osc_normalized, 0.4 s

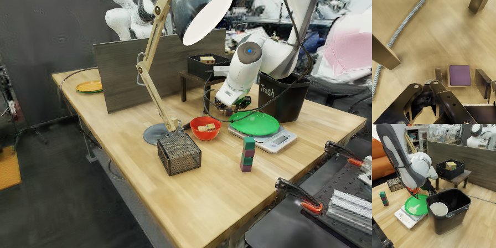R 580 -82 23, 46 -35 -82, -61 -80 0, 48. Camera 29 567 434, 69 -53 -49, -61 -79 -2

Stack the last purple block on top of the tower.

[0.004, 0.000, 0.000, 0.003, -0.003, 0.004, 0.81]
